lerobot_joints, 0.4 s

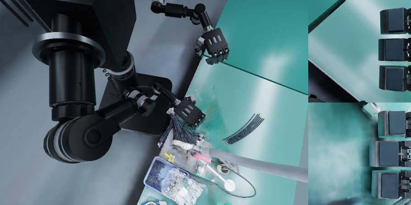R joints 128 -113 -134 14 101 -86 -36, 465 -147 4, 8 11 -99, -35 93 7, 11, tips -112 -71 126, -94 -92 116, -65 -103 115, -44 -123 111. L joints -78 -68 -111 96 -96 -59 -88, 472 196 123, 0 13 -99, 92 -38 -5, 26, tips -112 68 129, -97 98 125, -75 118 126, -51 135 118. Torso joints 42. Base. Camera 258 -416 920, -6 31 -95, 98 19 0
{"right_j1.pos": 128.1, "right_j2.pos": -113.4, "right_j3.pos": -134.0, "right_j4.pos": 14.1, "right_j5.pos": 101.2, "right_j6.pos": -86.2, "right_j7.pos": -35.6, "right_grip.pos": 10, "right_thumb_x.pos": -111.5, "right_thumb_y.pos": -70.8, "right_thumb_z.pos": 126.2, "right_index_x.pos": -94.3, "right_index_y.pos": -92.0, "right_index_z.pos": 115.9, "right_middle_x.pos": -65.4, "right_middle_y.pos": -103.2, "right_middle_z.pos": 115.1, "right_ring_x.pos": -43.8, "right_ring_y.pos": -122.6, "right_ring_z.pos": 110.7, "left_j1.pos": -78.2, "left_j2.pos": -67.9, "left_j3.pos": -110.8, "left_j4.pos": 95.9, "left_j5.pos": -95.6, "left_j6.pos": -58.8, "left_j7.pos": -87.5, "left_grip.pos": 23, "left_thumb_x.pos": -112.0, "left_thumb_y.pos": 68.5, "left_thumb_z.pos": 128.7, "left_index_x.pos": -97.0, "left_index_y.pos": 97.9, "left_index_z.pos": 125.4, "left_middle_x.pos": -74.6, "left_middle_y.pos": 118.1, "left_middle_z.pos": 126.1, "left_ring_x.pos": -51.2, "left_ring_y.pos": 135.5, "left_ring_z.pos": 118.1, "t1.pos": 42.3, "forward.pos": 0.0, "left.pos": 0.0, "turn_left.pos": 0.0}

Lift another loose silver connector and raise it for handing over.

{"right_j1.pos": 117.9, "right_j2.pos": -102.4, "right_j3.pos": -130.1, "right_j4.pos": -26.5, "right_j5.pos": 101.0, "right_j6.pos": -84.2, "right_j7.pos": -67.3, "right_grip.pos": 9, "right_thumb_x.pos": -111.1, "right_thumb_y.pos": -70.0, "right_thumb_z.pos": 127.0, "right_index_x.pos": -93.8, "right_index_y.pos": -91.5, "right_index_z.pos": 116.6, "right_middle_x.pos": -65.3, "right_middle_y.pos": -103.1, "right_middle_z.pos": 115.0, "right_ring_x.pos": -43.9, "right_ring_y.pos": -122.8, "right_ring_z.pos": 111.4, "left_j1.pos": -78.2, "left_j2.pos": -67.9, "left_j3.pos": -110.8, "left_j4.pos": 95.9, "left_j5.pos": -95.6, "left_j6.pos": -58.8, "left_j7.pos": -87.5, "left_grip.pos": 22, "left_thumb_x.pos": -112.5, "left_thumb_y.pos": 68.2, "left_thumb_z.pos": 128.8, "left_index_x.pos": -96.6, "left_index_y.pos": 97.4, "left_index_z.pos": 125.1, "left_middle_x.pos": -74.3, "left_middle_y.pos": 117.6, "left_middle_z.pos": 125.9, "left_ring_x.pos": -50.8, "left_ring_y.pos": 134.9, "left_ring_z.pos": 117.9, "t1.pos": 42.3, "forward.pos": 0.0, "left.pos": 0.0, "turn_left.pos": 0.0}
